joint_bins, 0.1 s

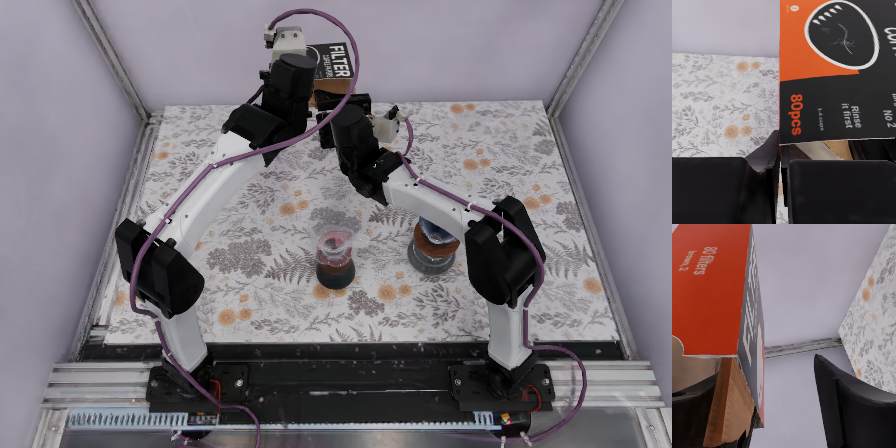R joints 41 113 92 8 32 97, 493 48 287, 97 15 -19, -18 -3 -98, 54. L joints -33 105 109 -31 -37 -14, 474 116 332, 93 12 -35, 11 -99 -6, 2. Camera -181 9 953, 51 2 -86, 0 -100 -2

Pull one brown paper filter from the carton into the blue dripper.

129 124 123 130 128 128 160 128 128 128 128 128 128 0
